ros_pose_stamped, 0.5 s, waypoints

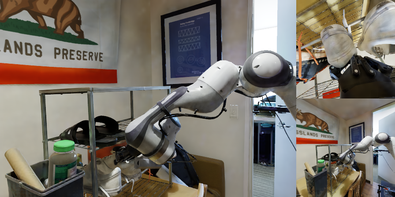R 744 111 299, 80 8 -60, 14 94 31, 8. Camera 130 694 621, 60 -80 -6, -80 -60 -2
pose: {position: {x: 0.7439, y: 0.1108, z: 0.2988}, orientation: {x: 0.130, y: 0.885, z: 0.109, w: 0.434}}
gripper: {position: 0.0082}

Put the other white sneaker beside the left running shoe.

pose: {position: {x: 0.7467, y: 0.1115, z: 0.2990}, orientation: {x: 0.132, y: 0.885, z: 0.110, w: 0.433}}
gripper: {position: 0.0244}
